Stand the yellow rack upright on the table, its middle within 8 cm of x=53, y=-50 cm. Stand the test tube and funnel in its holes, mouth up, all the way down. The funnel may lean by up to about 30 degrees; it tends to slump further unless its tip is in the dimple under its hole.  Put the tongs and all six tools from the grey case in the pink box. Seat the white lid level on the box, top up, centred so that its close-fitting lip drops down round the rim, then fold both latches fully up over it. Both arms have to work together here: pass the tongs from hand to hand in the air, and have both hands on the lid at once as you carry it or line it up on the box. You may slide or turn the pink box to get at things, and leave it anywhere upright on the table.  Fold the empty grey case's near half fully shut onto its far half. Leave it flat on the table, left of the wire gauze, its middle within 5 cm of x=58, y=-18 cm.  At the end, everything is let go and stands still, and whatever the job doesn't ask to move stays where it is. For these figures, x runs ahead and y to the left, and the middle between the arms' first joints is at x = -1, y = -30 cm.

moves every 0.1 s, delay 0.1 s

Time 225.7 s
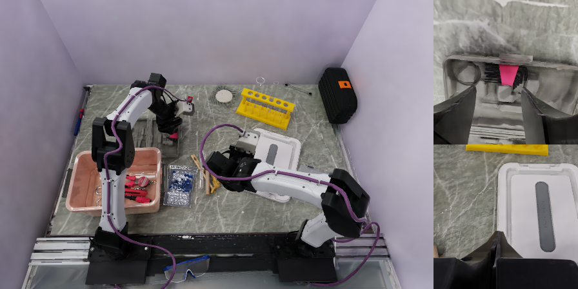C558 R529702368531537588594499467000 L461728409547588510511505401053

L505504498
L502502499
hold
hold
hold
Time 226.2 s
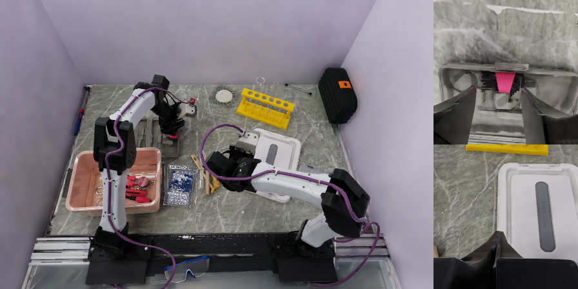C558 R529702368531537588594499467000 L463729408547588508510504401053

L498499500
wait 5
L499499500500500500517
L500499500500500500517
L500499500500500500512
hold
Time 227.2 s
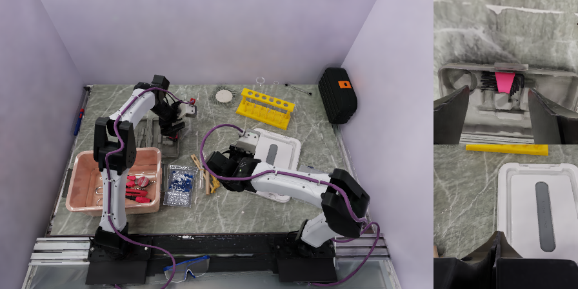C558 R529702368531537588594499467000 L463729408547588508510504401069

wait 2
L499506501
L499512502500499500500
L499513502
L499515503
L499515504
L499515504500498500500
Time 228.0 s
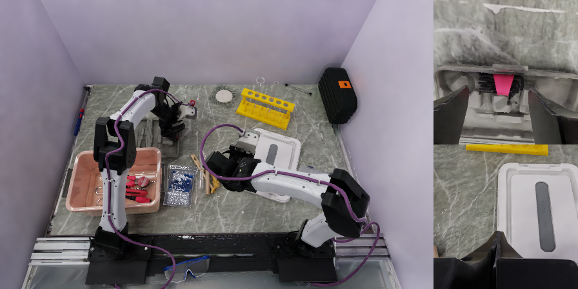C558 R529702368531537588594499467000 L463731408547588508510504401069

L499516503
L499516503
L499513503
L499514503
L499514502
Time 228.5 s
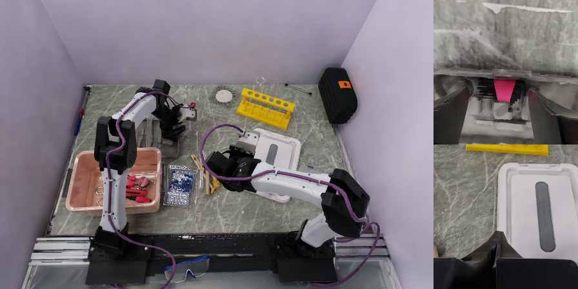C558 R529702368531537588594499467000 L463735409547588509510505401069

L499513502
L499511502
L499508502
L499507502
L498506501
